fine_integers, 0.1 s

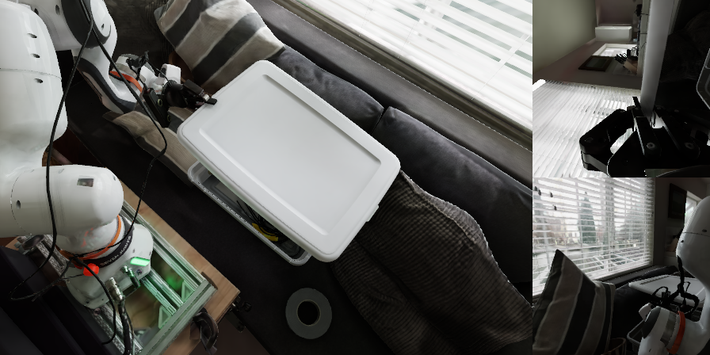R 453 119 438, 25 -95 21, 1 -21 -98, 14. Camera 110 -396 1119, 34 30 -89, 66 -75 0
45323,11883,43785,-2844,18593,-23049,1449

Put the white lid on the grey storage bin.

43179,16314,44701,-2285,18919,-23596,4
